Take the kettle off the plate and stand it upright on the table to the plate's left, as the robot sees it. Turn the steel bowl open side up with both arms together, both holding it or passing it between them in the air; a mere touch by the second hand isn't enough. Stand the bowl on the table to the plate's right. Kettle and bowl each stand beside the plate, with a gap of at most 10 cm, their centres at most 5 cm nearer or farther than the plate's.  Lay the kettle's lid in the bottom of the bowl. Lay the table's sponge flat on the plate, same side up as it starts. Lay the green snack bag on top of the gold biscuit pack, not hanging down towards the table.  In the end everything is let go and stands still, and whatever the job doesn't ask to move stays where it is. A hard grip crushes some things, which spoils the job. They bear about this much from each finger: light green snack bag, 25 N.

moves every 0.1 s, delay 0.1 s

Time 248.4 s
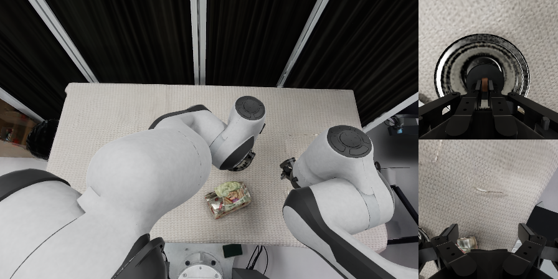C569 R565677275504599490535489407085e581550183 L527707312502600498585497448008e465571244

L501510509502498502492
L501504508502499502492
L501502508502499502517
L501502507502499503517
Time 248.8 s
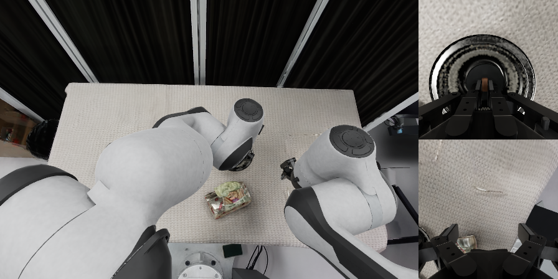C569 R564677275504599490535489407085e582550183 L528708312502600498585497448009e466572245

L500502507502499503515
L500502507502499503507
L501487505
L500473503
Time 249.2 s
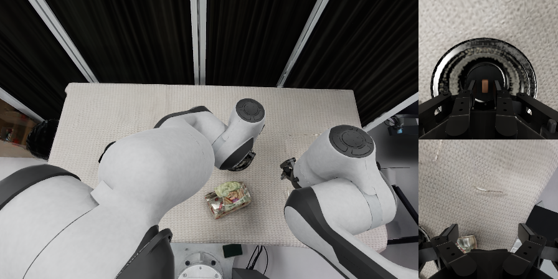C569 R564677275504599490535489407085e582550183 L528708313501600500586499448025e466572244

L499457501500499501509
L496444498500499501509
L495436495499499501522
L495434492499499501517
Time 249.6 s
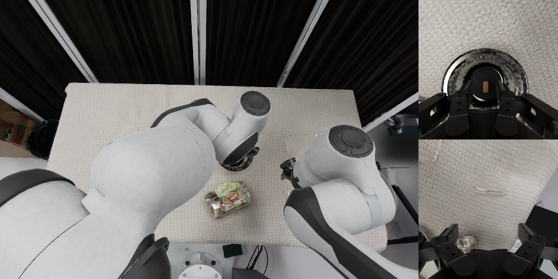C569 R564677275504599490535489407085e582550183 L529695317500600502586501449042e465568240

L496443489498499500522
L497453488497500500513
L497470487496500500505
L497483487496500500500
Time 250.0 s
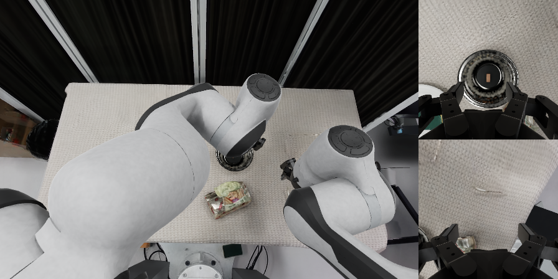C569 R564677275504599489535489407085e582550183 L529683317499600503586502449060e462564236

L497492488496500499500
L498496489496500499500
L498496489496500499500
L497496489496500499500
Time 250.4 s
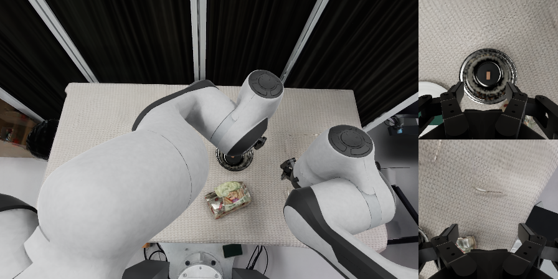C569 R564677275504599490535489407085e582550183 L528682316499600502587502450060e461563235

L497495491497501499500
L497495494
L497496496
L496497497
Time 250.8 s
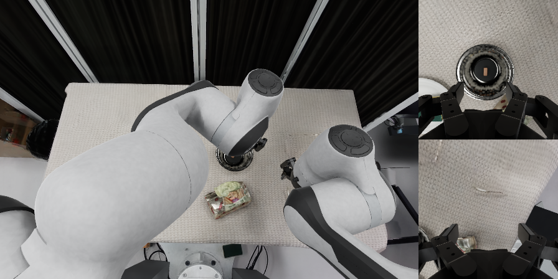C569 R564677275504599490535489407085e582550183 L529681314500600500586500449060e461562234

L497499498
L498501499
hold
hold
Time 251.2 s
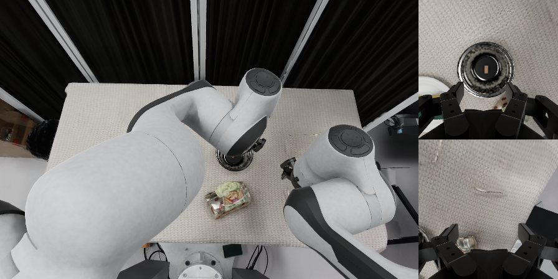C569 R565677275505599490535489407085e581550183 L527681314500600499586500449060e460562234

hold
hold
hold
hold
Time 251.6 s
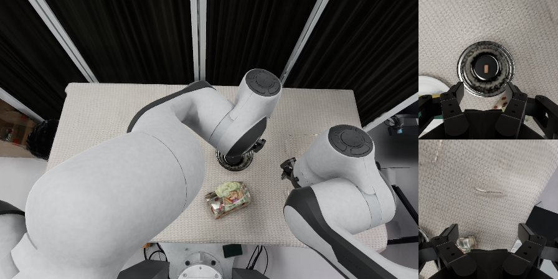C569 R565677275505599490535489407085e581550183 L527681313500600499586500449060e460562234

hold
hold
hold
hold
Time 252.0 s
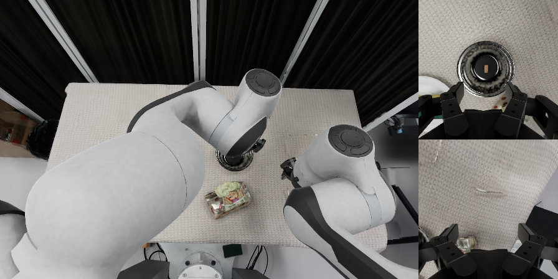C569 R565677275505599490535489407085e581550183 L527681313500600499586500449060e460562234

hold
hold
hold
hold
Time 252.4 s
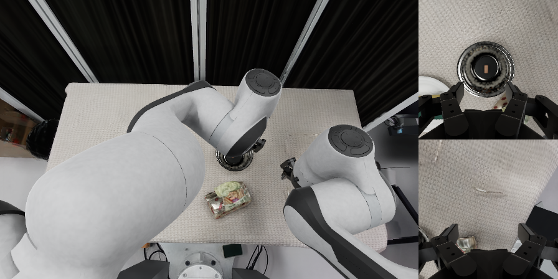C569 R565677275505599490535489407085e581550183 L528681314500600500586500449060e460562234

done
